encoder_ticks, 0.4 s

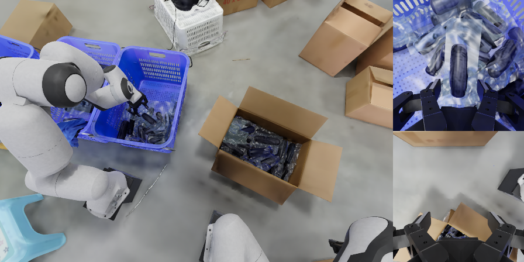R joints -38 -44 -21 -153 -16 111 59, 154 -600 487, 0 -2 -100, -47 88 -2, 85. L joints 13 27 -1 -137 -30 152 102, 439 372 153, -9 -27 -96, -96 29 1, 55. Camera 115 -107 1134, 31 12 -94, 36 -93 0
1615,1545,1809,304,1862,3315,2721,85,2192,2355,2039,495,1707,3774,3204,55

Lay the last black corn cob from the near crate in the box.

1615,1545,1809,304,1862,3315,2721,85,2197,2422,2006,506,1672,3832,3225,55
